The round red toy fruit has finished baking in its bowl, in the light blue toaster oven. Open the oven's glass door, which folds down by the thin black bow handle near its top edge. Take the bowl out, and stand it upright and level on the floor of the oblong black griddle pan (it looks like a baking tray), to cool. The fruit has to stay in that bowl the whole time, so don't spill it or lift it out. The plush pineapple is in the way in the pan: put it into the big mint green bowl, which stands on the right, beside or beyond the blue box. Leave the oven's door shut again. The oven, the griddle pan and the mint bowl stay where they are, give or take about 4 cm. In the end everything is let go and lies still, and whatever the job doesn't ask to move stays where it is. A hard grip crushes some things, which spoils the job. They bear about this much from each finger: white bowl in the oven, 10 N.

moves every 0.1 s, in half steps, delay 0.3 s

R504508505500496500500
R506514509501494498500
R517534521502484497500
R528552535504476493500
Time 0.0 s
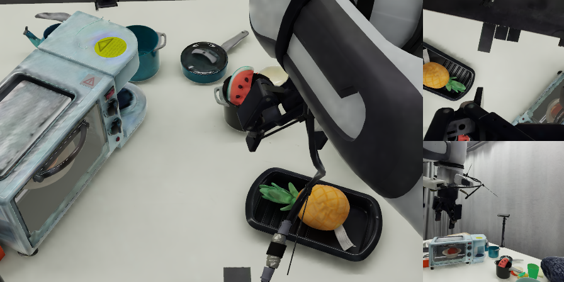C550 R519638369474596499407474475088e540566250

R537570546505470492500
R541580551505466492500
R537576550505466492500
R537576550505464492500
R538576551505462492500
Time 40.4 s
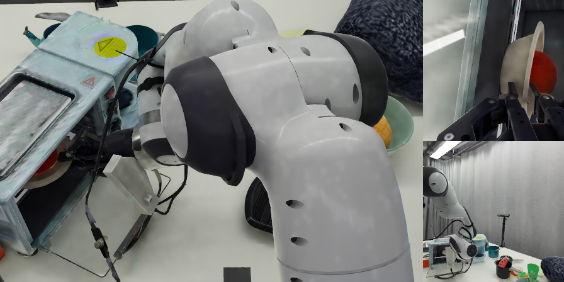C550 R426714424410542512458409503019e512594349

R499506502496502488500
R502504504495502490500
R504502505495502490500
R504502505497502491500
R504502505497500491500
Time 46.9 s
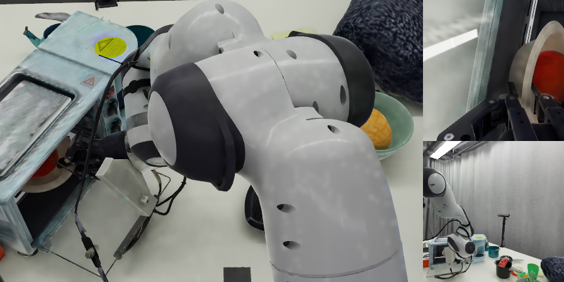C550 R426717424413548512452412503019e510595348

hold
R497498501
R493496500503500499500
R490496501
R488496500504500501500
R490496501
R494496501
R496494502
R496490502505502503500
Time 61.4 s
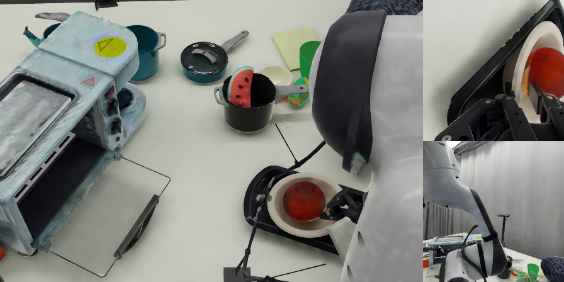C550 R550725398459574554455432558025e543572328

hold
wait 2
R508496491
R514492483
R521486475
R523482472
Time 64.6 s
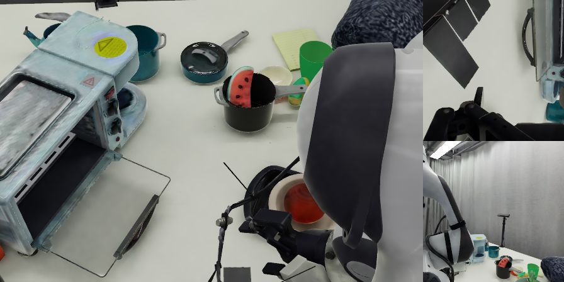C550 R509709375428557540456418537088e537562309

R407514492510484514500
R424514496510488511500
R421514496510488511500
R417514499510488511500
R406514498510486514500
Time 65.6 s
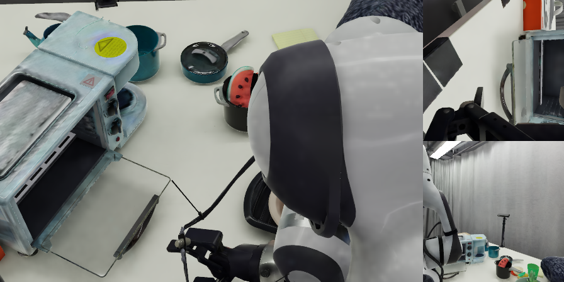C550 R482711368417547529459412526088e531565317

R405530522506492509500
R417530525506496509500
R429532528507498507500
R440530530506500506500
R447528530506502506500
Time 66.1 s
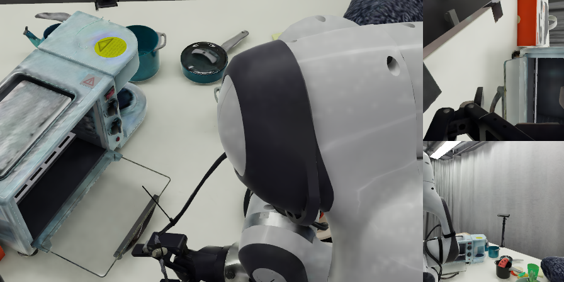C550 R465713368413543524461410521088e525569323

R454526527505502503500
R460524524505502503500
R467522521505502503500
R470520521
R471520522
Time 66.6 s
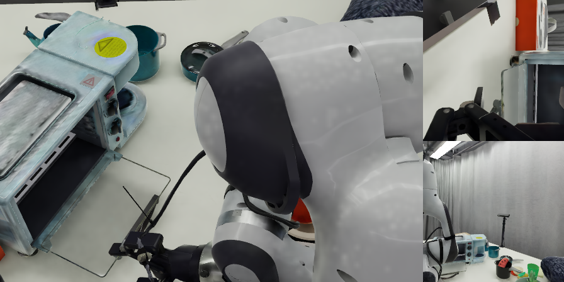C550 R457716370412542524462410521088e521572328

R471520522
R471520519
R476520518
R481518514
R486516515
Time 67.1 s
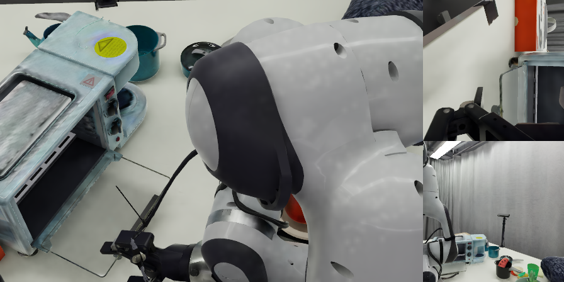C550 R454717371412541524463409521088e520574330

R488516514
R490514515
R490514515
R491514511
R495510508
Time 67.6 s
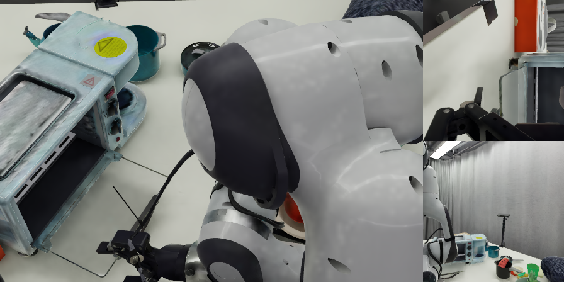C550 R453717372412541524463409520088e519575332

R497506505
hold
R503496502
R503494502
R504494501
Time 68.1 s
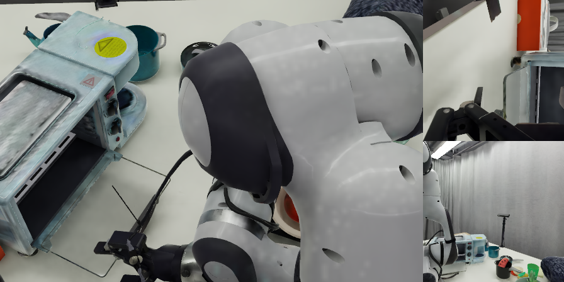C550 R451720373412541525463409519088e518577334

R503494499
R501494498
R501494498
R499494497
R499494497
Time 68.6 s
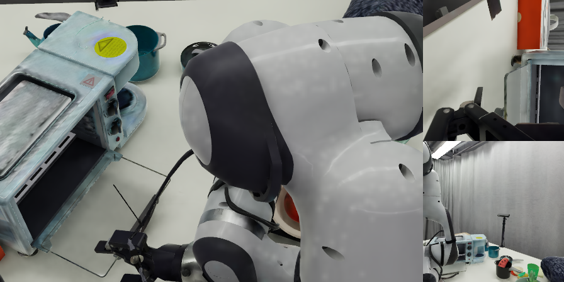C550 R451720374412541526463409519088e518577334

R501494498
R489494502
R477494506502502501500
R462494514503504499500
R454496520
R448500521502504497500
R448506521501504496500
R447512518500504493500
R447514518500504493500
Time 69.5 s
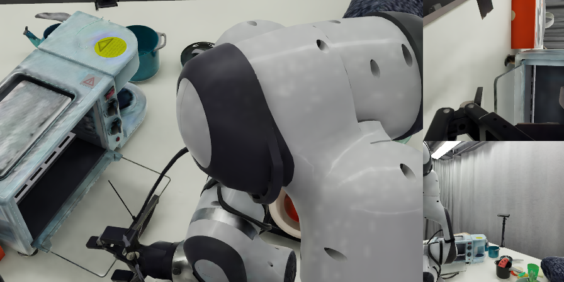C550 R446717376412538529466408519088e517577334

R443510522
R437508523501502498500
R446506520
R456504517
R463486516
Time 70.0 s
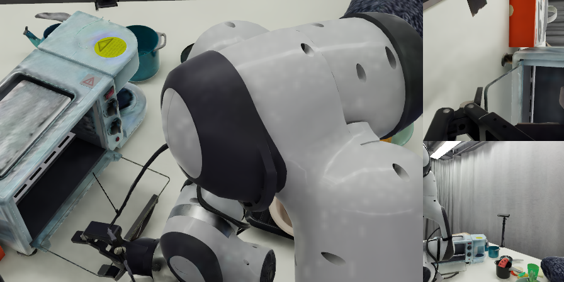C550 R440718378414541532464409520088e514577333

R467468517
R465438518
R464408519
R451380528
R440362533
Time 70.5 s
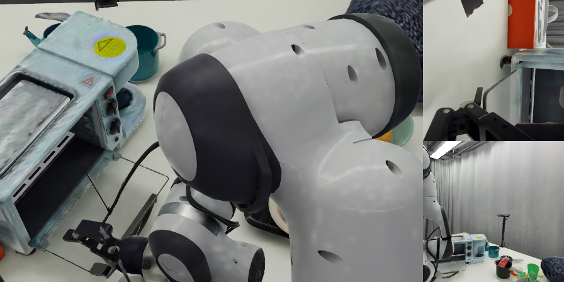C550 R438718378415541532463409519088e513576331

R426362537
R412370540
R408398543
R412424540
R419446536
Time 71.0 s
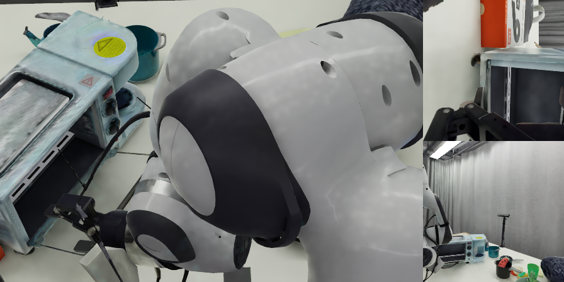C550 R432703382415542532462409518088e515570322

R432462532
R442472527
R446480524
R450486522
R451490520
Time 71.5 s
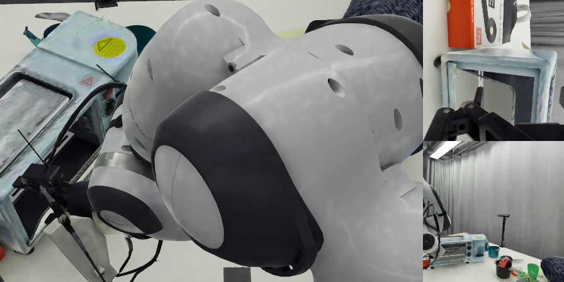C550 R421691388415541532462409517088e514568317

R451492520
R451494520
R452496519
R457496518
R462498514
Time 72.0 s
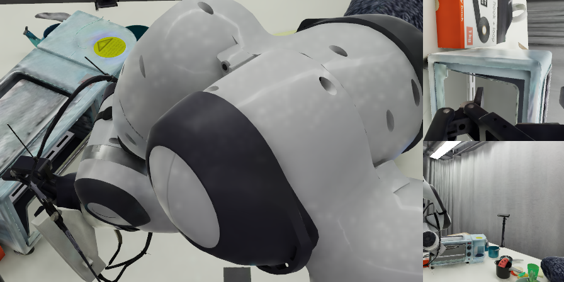C550 R418690390414541532463409517088e513568318

R468500513
R472500510
R473500509
R473502509
R477502506
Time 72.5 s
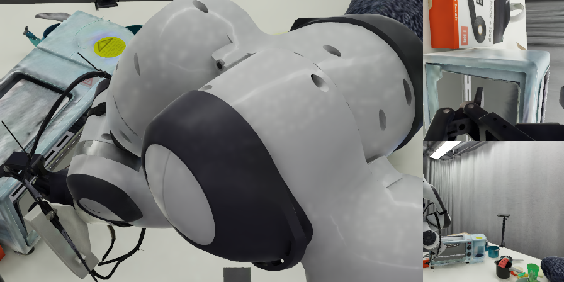C550 R415689391414540532463408517088e512569319

R482502502
R490504501
R497504498
R499506497
R502506497
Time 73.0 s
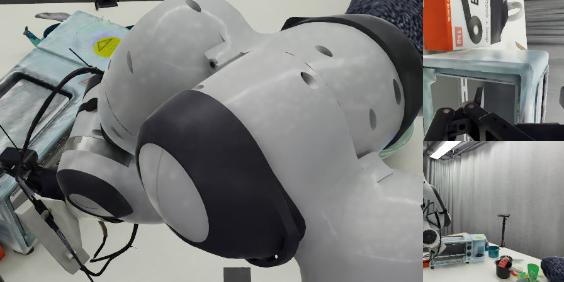C550 R412689392414540532464409519088e511570320

R502506497
R502506497
R504504498
R506502499
R506500502
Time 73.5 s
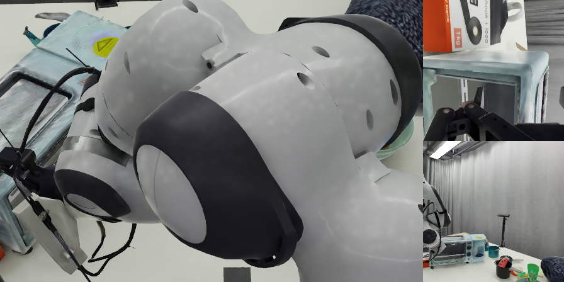C550 R412689392414541532464409519088e510570320

R508498503
R508496503
R508496503
R506496502
R504496501
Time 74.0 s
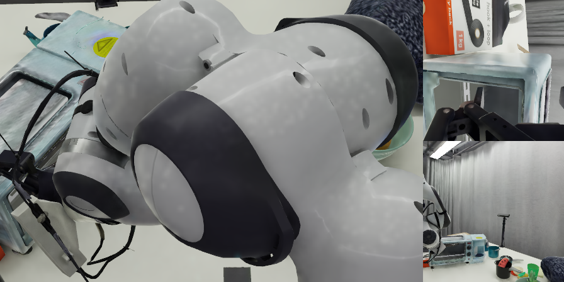C550 R411690391414541531464409520088e510571320

R520488491
R534482484
R550474475
R558468469
R559466464
R553468466
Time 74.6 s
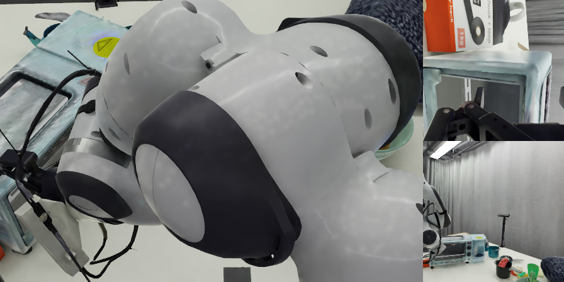C550 R413690392415541532464409520088e511570319

R545472467
R535478472
R530480476
R526482479
R528484480
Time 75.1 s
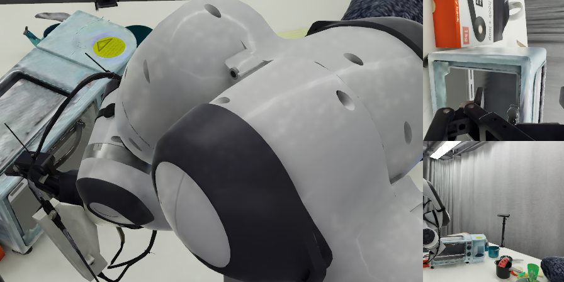C550 R421686388415541533464409519088e515566313

R528484480
R528484480
R524484482
R519486486
R515488488
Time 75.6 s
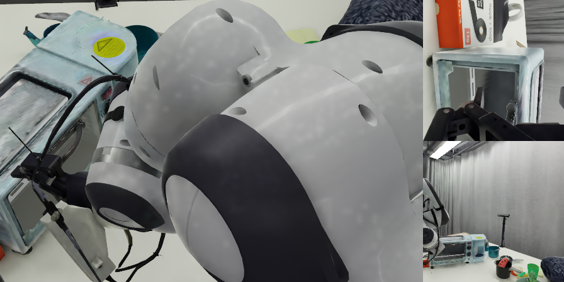C550 R424685386415541533464409519088e516564310

R512490489
R511492490
R511492490
R509492494
R506494494
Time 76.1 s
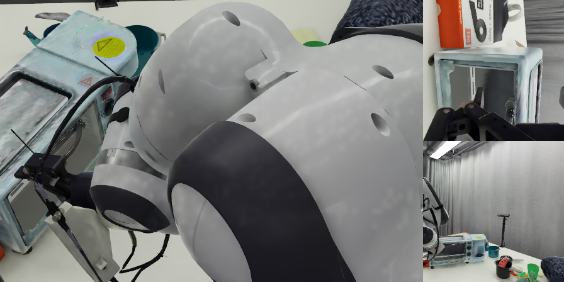C550 R425684386415541533464409519088e517564308

R501496496
R498498496
hold
R497502498
R496502499
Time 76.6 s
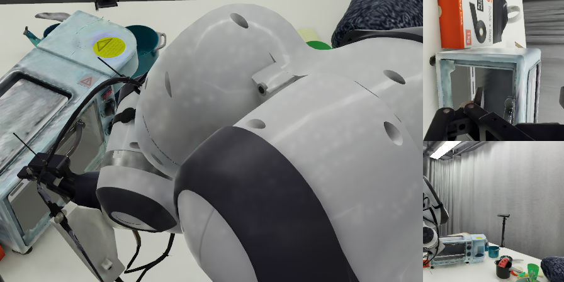C550 R427683385414541532464409519088e518563307

hold
hold
hold
R501502503
hold
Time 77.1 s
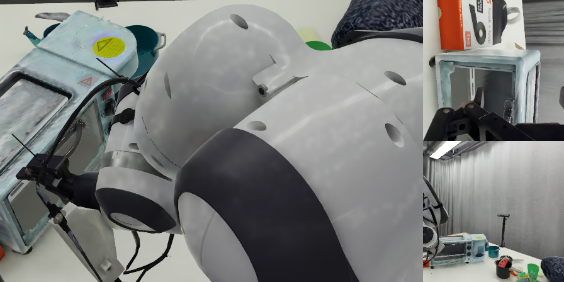C550 R426683384414540532464409519088e518563306

hold
hold
hold
hold
hold
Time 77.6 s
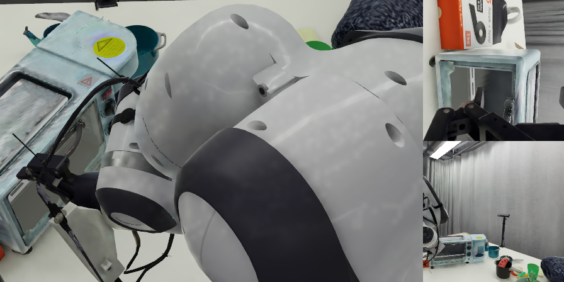C550 R427683384414540532464409519088e518563307

hold
hold
hold
hold
hold
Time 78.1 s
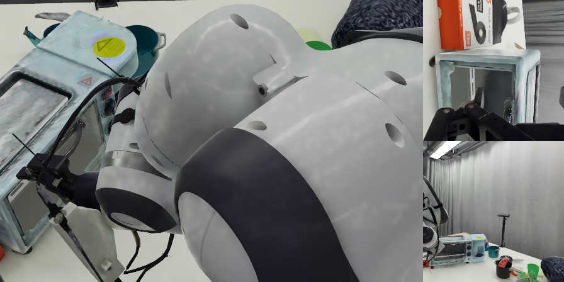C550 R427683384414540532464409519088e518563307

done
